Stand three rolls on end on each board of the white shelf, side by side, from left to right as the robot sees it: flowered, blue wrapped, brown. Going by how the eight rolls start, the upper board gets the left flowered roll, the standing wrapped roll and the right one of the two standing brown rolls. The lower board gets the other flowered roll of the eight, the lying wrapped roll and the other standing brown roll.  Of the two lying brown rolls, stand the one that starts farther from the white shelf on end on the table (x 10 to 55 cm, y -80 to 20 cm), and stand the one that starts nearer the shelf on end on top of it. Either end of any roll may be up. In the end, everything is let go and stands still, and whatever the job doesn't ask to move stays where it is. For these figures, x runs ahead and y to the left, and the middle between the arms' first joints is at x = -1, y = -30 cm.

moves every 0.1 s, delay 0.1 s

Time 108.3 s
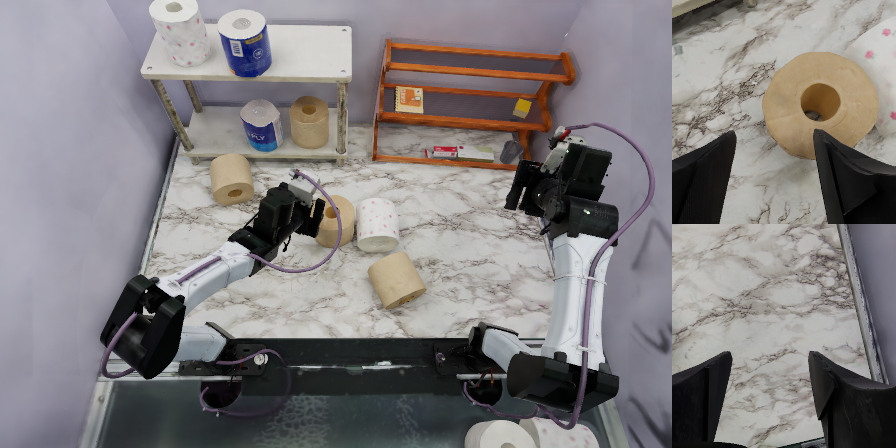C561 R599666361516564575597503476064 L482700377543544579588500452064

R503486509506501498500
R503490506504501499500
R502495504
R501499502
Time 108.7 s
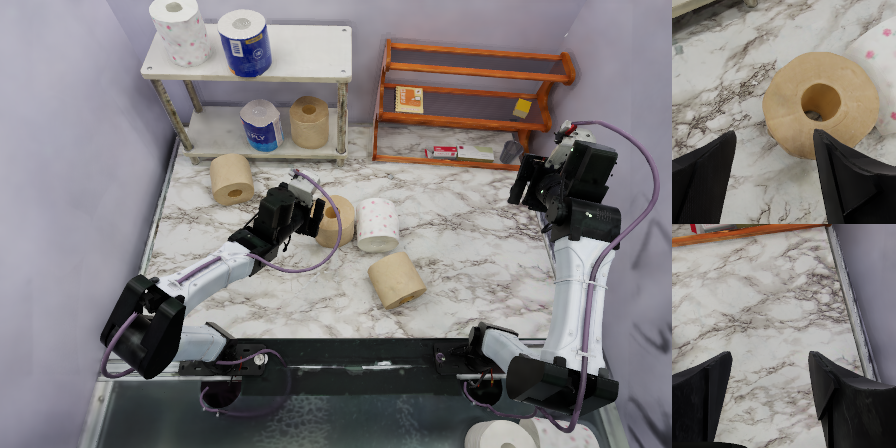C561 R600662363518559579597503476064 L482700377543544579588500452064

R500502500
R500503500
R499503499
R499502499
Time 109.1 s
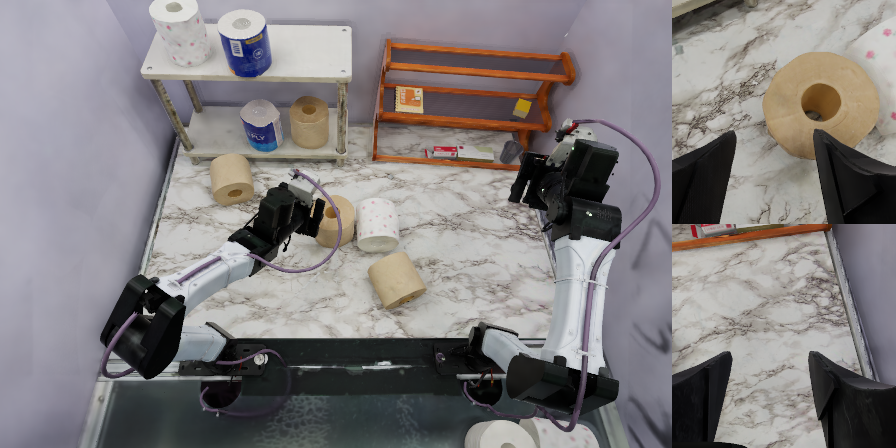C561 R601662364518559579597503476064 L482700377543544579588500452064

R499502498
R499502498
R499501498
R499501499
R499501499
R499501498 L503498497498501501500
R500501498 L506496495497502502500
R500501498 L525492495498506502500
L543487496500510501500
L555482498503512498500
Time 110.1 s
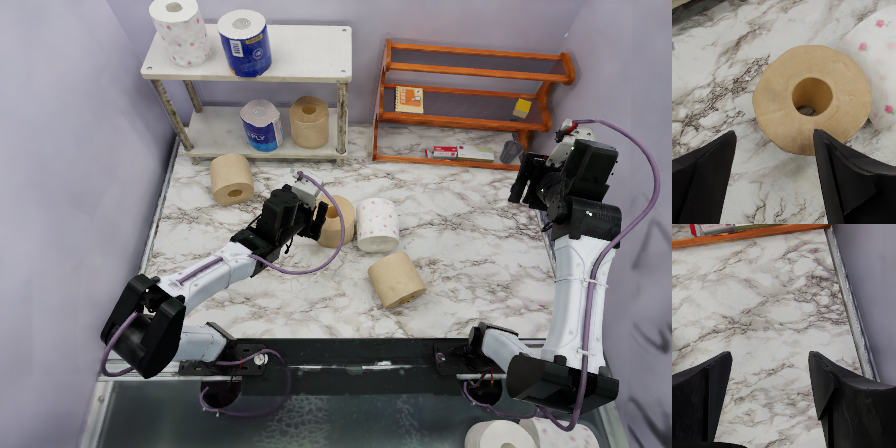C561 R601662364518559579597502476064 L485701375545546577586501449064

L558480498504512496500
L539489499503508497500
L526495502503505498500
L512493505503501497500
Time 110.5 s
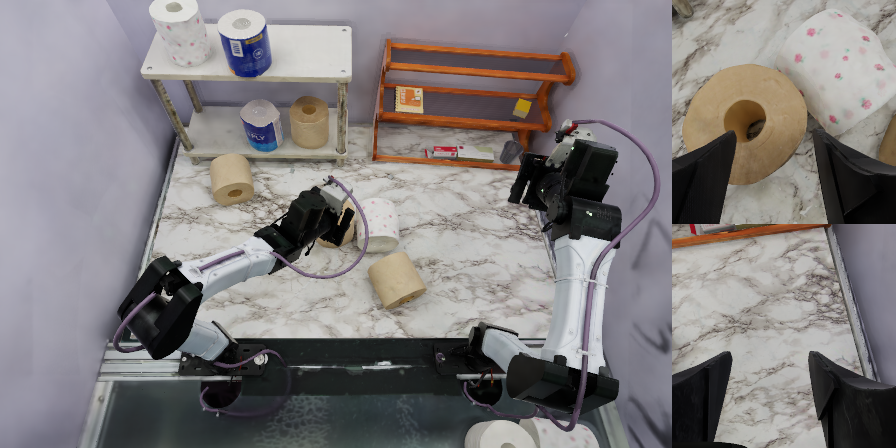C561 R601662364518559578597503476064 L500703371554547570579501438064

L507489506503500497500
L505487506503500497500
L505487505503500497500
L504487505503500498500
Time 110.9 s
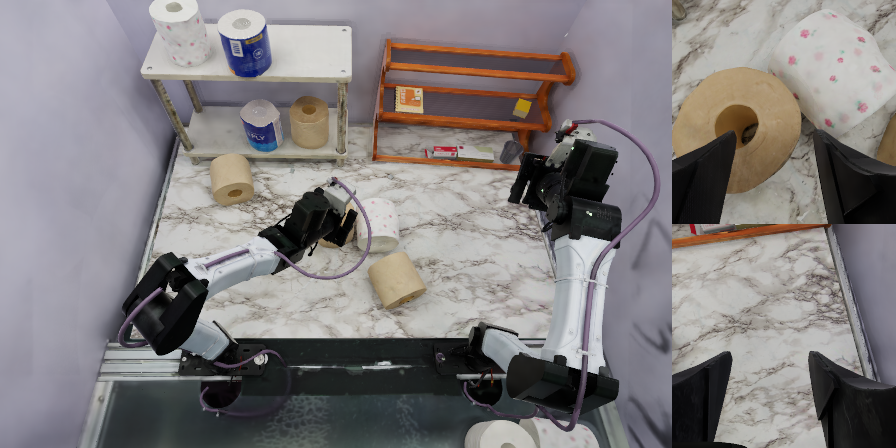C561 R601662364518559578597503476064 L501703372555547570578501438064

L504488504502500498500
L504489504
L504489504
L503490503
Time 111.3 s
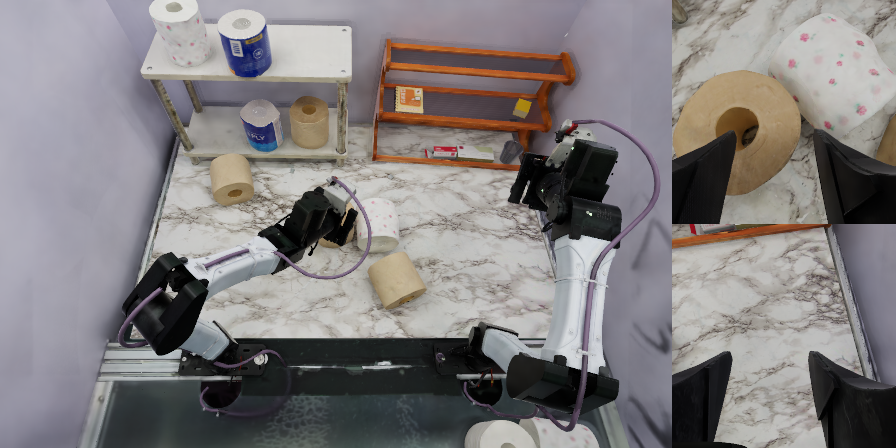C561 R601662364518559578597503476064 L502702372555546570578501438064

L501495501
hold
hold
hold
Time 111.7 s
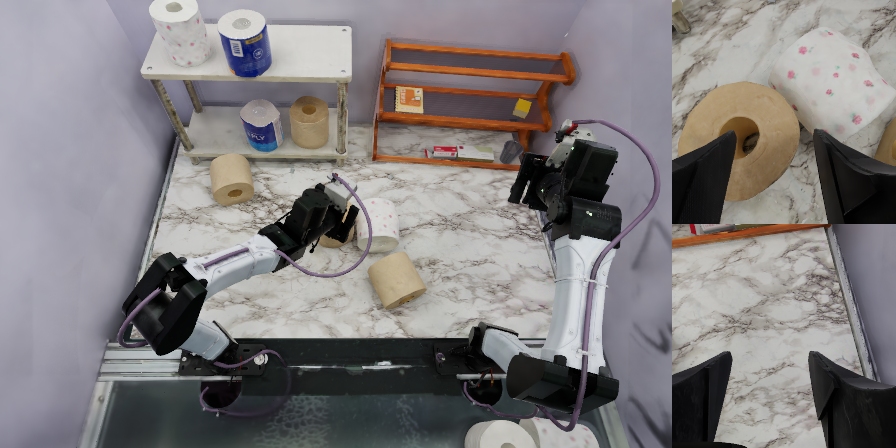C561 R601662364518559578597503476064 L503700373555544571578501438064

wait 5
L502500502501500499500
L506498504503500497500
L506506505504500497500
L507515505504500496500
L504526504502500498500
L500537500
L497537498498500502500
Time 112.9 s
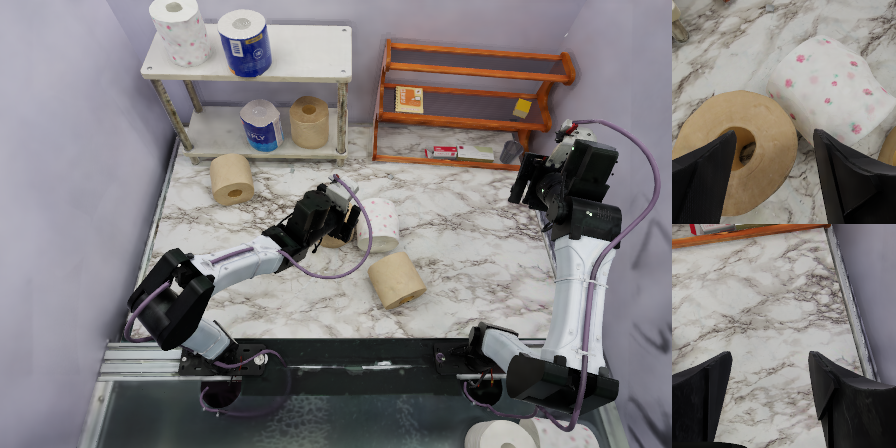C561 R601662364518559578597503476064 L504702374557541571578500438064

L497532498498500502500
L498521498
L498514498
L496514497
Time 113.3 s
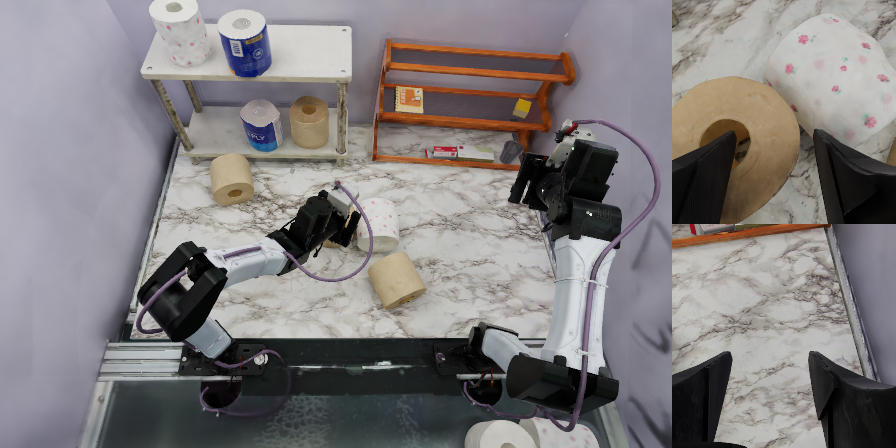C561 R601662364518559578597503476064 L505708374556543571578501438064

L496514497
L496514497499500501460
L496514497499500501460
L496514497498500502460
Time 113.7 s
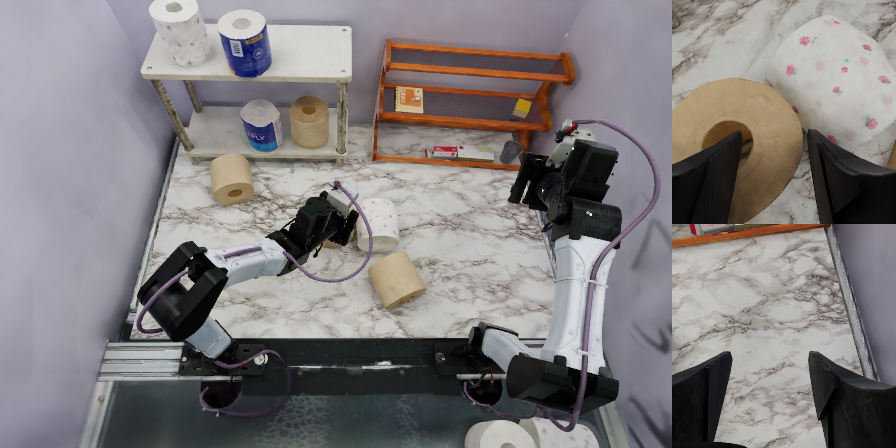C561 R601662364518559578597503476064 L504708375556541572579501438043

L497515496497500503468
L497514496496500503468
L496513496496500503468
L497509496497500503490
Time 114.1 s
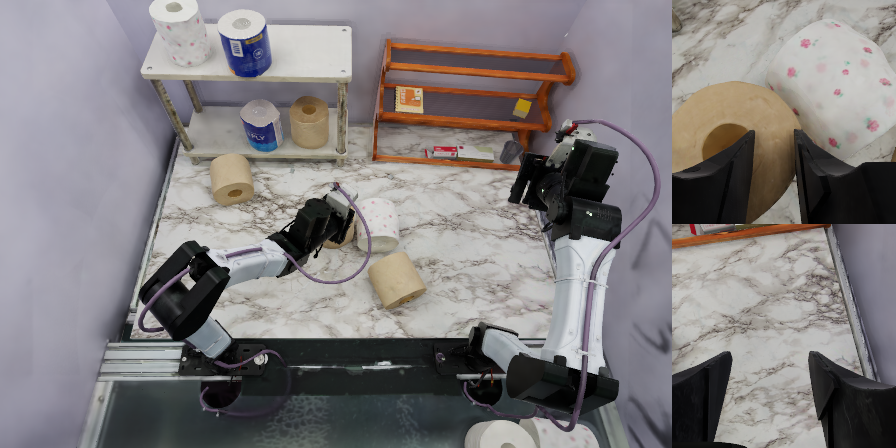C561 R601662364518559578597503476064 L505709375556540572579501438032

L496505497497500503490
L497496499498500503490
L498487500498500503490
L498470500497500504490
L498453501495500505490
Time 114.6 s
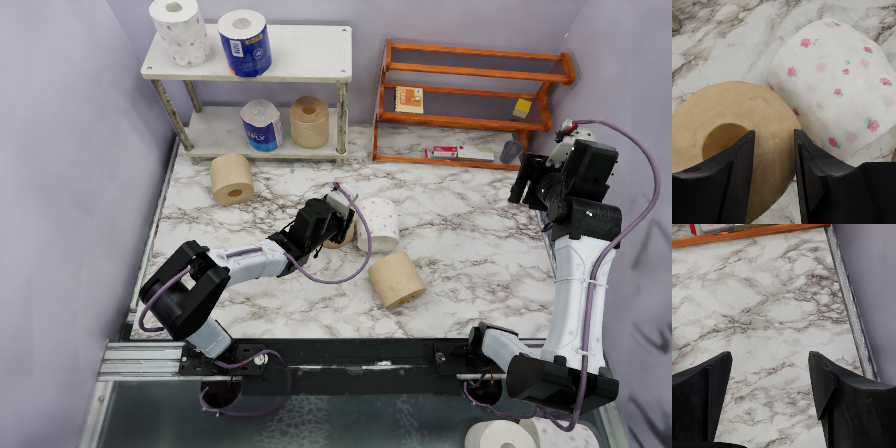C561 R601662364518559578597503476064 L505709375556541572579501438032

L499428501497500503490
L502406503
L506383507506500492490
L507369509510499486490
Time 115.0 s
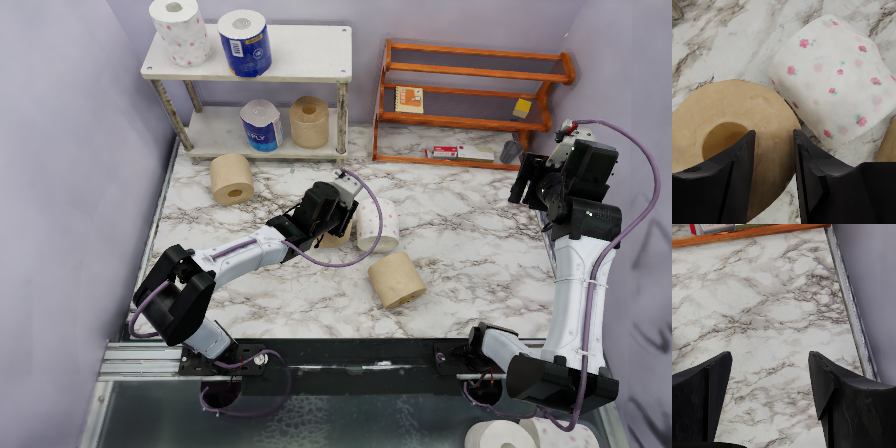C561 R601662364518559578597503476064 L504700375552553567578502438031

L504371512512499480490
L502377513513498476490
L497392514514498476490
L494401515515497477490
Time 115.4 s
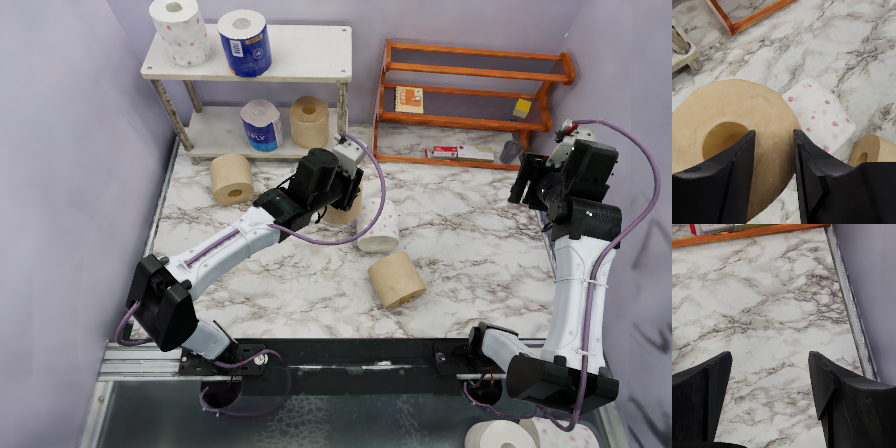C561 R601662364518559578597503476064 L507672379557542570579495439031

L492414512515497481490
L493420508515498483490
L494426505515498485490
L496430503515499487490
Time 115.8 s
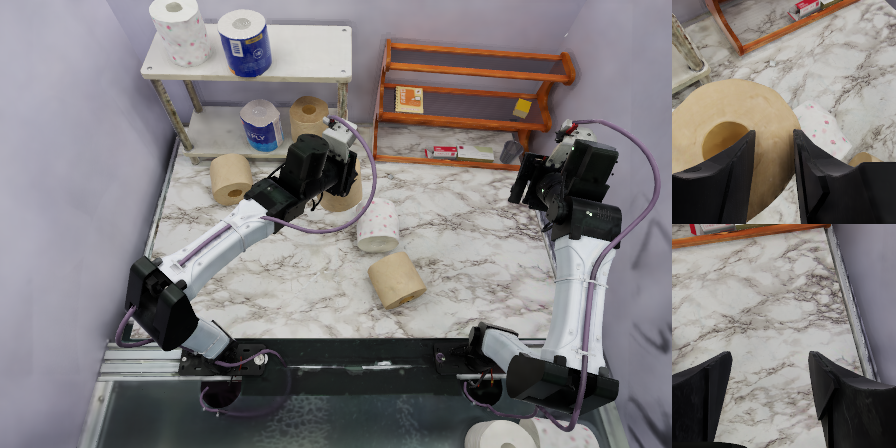C561 R601662364518559578597503476064 L506667382558538572580491441031

L497431501515499487490
L498431501515500487490
L497431501515499487490
L497431501515499487490
L497435501514499488490
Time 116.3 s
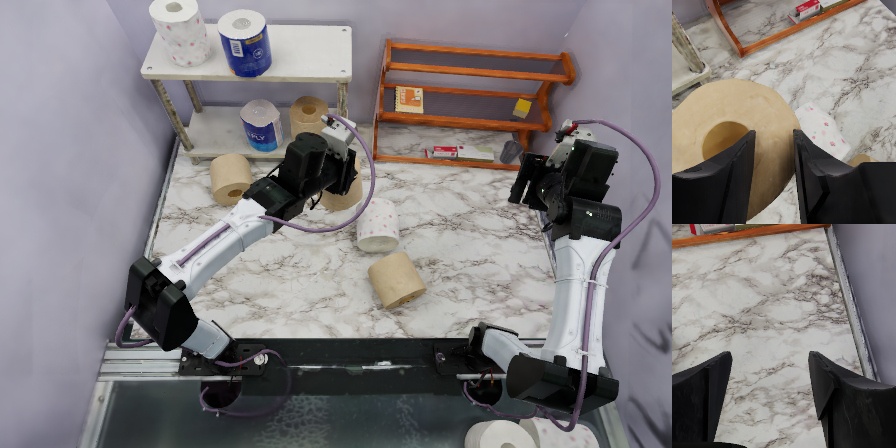C561 R601662364518559578597503476064 L506665382558537573580490441031

L498448501512499490490
L500469503508500494490
L502494504
L503511504
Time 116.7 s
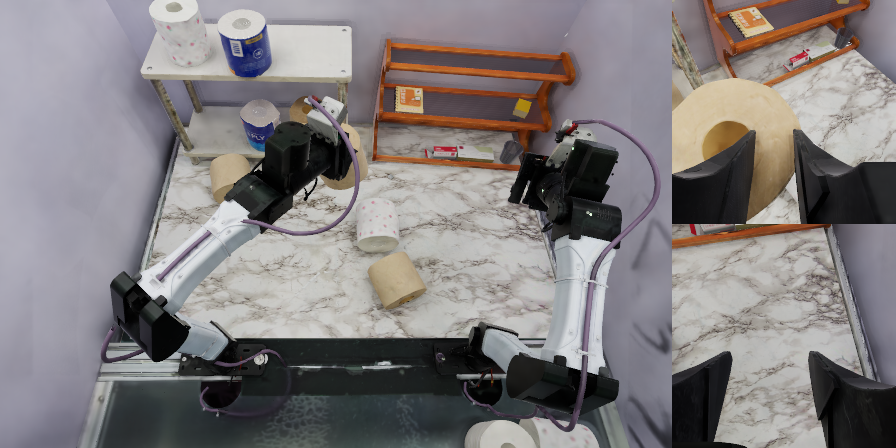C561 R601662364518559578597503476064 L504646382561519577579489440031

L503515503497500503490
L503515503497500503490
L503514502497500503490
L502511501497500502490
